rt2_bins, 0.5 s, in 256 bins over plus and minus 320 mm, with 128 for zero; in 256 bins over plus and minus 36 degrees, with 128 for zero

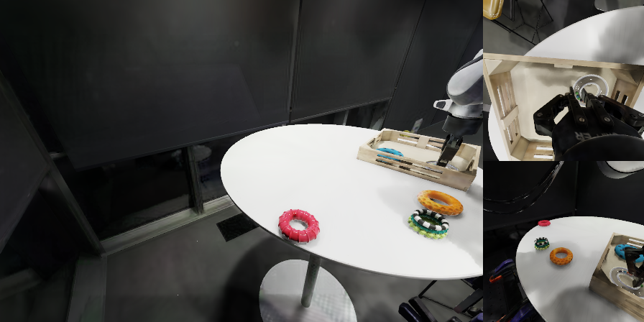R 445 -307 23, -1 -1 -100, -26 97 -1, 23. Camera 282 555 372, 77 -42 -47, -50 -87 -4

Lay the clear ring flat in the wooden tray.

0 128 128 128 128 128 128 254
